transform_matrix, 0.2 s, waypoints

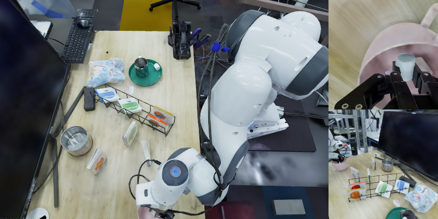R 405 420 60, 18 17 -97, -77 63 -3, 22. Camera 367 506 972, 2 -50 -87, -100 -3 0
matrix: -0.609 -0.773 0.176 0.405 -0.755 0.633 0.169 0.420 -0.242 -0.030 -0.970 0.060; gripper: 0.022

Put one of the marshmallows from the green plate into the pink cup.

matrix: -0.611 -0.773 0.170 0.408 -0.753 0.634 0.176 0.422 -0.244 -0.021 -0.970 0.051; gripper: 0.023
